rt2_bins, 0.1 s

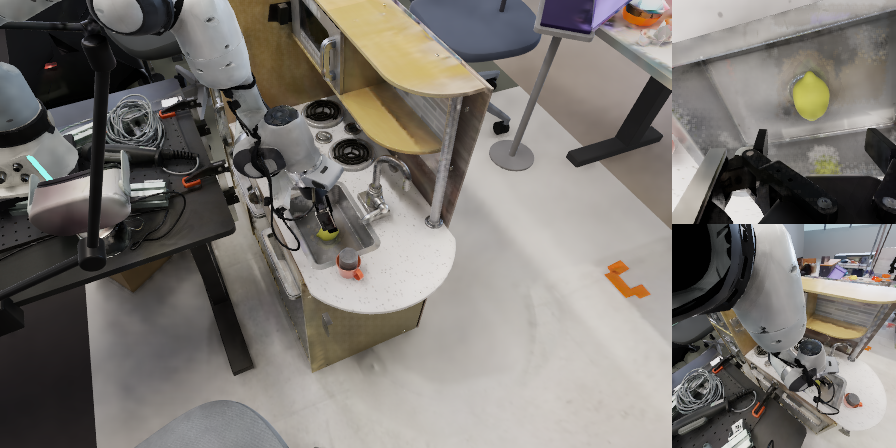R 587 -223 4, 25 -12 -96, 20 98 -6, 87. Camera 311 -945 945, 24 58 -78, 93 -37 0

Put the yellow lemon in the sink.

0 126 129 143 128 128 128 0
